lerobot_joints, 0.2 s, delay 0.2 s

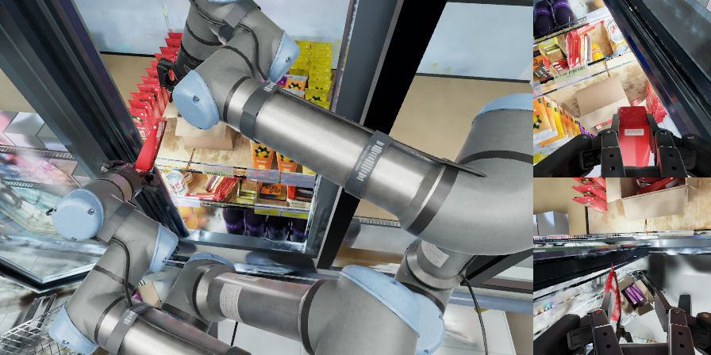R joints -39 -96 -81 -67 97 66, 474 191 411, 16 41 -90, -20 -88 -43, 48. L joints -29 -41 -146 -55 48 -102, 394 320 275, 76 -1 -65, 32 88 35, 29. Camera -102 40 928, 56 -3 -83, -8 -100 -2
{"right_j1.pos": -38.6, "right_j2.pos": -96.5, "right_j3.pos": -81.3, "right_j4.pos": -67.2, "right_j5.pos": 97.5, "right_j6.pos": 66.0, "right_grip.pos": 55, "left_j1.pos": -28.5, "left_j2.pos": -40.9, "left_j3.pos": -146.4, "left_j4.pos": -54.7, "left_j5.pos": 47.8, "left_j6.pos": -101.7, "left_grip.pos": 34}

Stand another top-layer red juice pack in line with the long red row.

{"right_j1.pos": -35.6, "right_j2.pos": -104.2, "right_j3.pos": -71.5, "right_j4.pos": -74.2, "right_j5.pos": 97.6, "right_j6.pos": 73.9, "right_grip.pos": 54, "left_j1.pos": -28.5, "left_j2.pos": -40.9, "left_j3.pos": -146.4, "left_j4.pos": -54.7, "left_j5.pos": 47.8, "left_j6.pos": -101.7, "left_grip.pos": 1}
